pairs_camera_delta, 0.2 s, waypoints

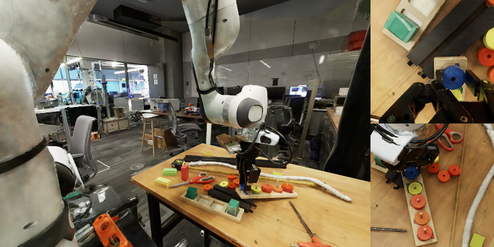R 215 220 582, -4 98 17, -8 -18 98, 35. Camera 398, -3 -98 -21

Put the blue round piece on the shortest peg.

position x=+0 y=+4 z=+1 rotation rx=+0.2 ry=+0.1 rz=-0.3 grip=-35
